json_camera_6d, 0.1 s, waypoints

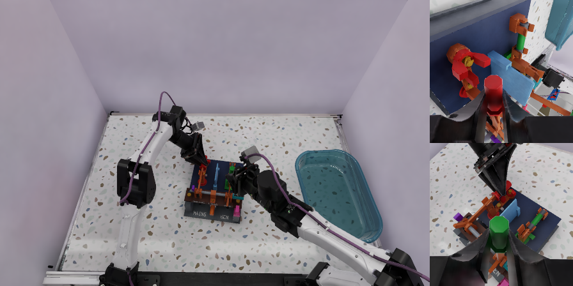R 52 101 850, -58 -48 66, 82 -38 43, 18. L -42 76 1011, 72 50 48, 68 -35 -64, 18. Camera 996, -1 -56 -83
{"right": {"position": [0.052, 0.101, 0.850], "rotation": [-0.049, -0.791, -0.609, 0.817, -0.383, 0.432], "gripper": 0.018}, "left": {"position": [-0.042, 0.076, 1.011], "rotation": [0.154, -0.790, 0.594, 0.681, -0.350, -0.643], "gripper": 0.018}}

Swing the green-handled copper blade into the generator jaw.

{"right": {"position": [0.052, 0.105, 0.829], "rotation": [-0.070, -0.643, -0.763, 0.833, -0.458, 0.310], "gripper": 0.000}, "left": {"position": [-0.042, 0.076, 1.011], "rotation": [0.155, -0.790, 0.593, 0.681, -0.349, -0.644], "gripper": 0.000}}
